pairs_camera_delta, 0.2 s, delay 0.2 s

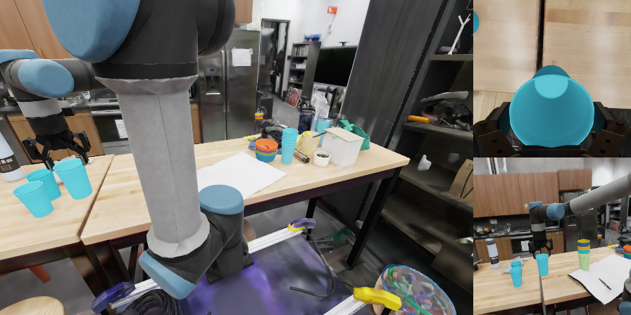R -509 20 587, 1 88 47, 92 -19 34, 71. Camera 520, 0 -88 -48

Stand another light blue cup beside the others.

position x=-135 y=+72 z=-19 rotation rx=+0.1 ry=-1.6 rz=-0.8 grip=-40
